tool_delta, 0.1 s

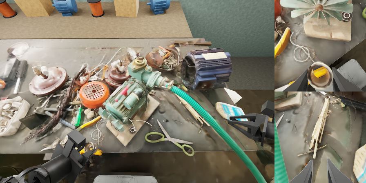R 375 455 122, -64 60 48, 70 20 68, 21. L -179 443 23, 33 81 48, 82 0 -57, 35. Camera 556, -1 87 50, 100 1 0

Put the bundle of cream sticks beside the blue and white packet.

R509519525500503503501 L500500500500500500465
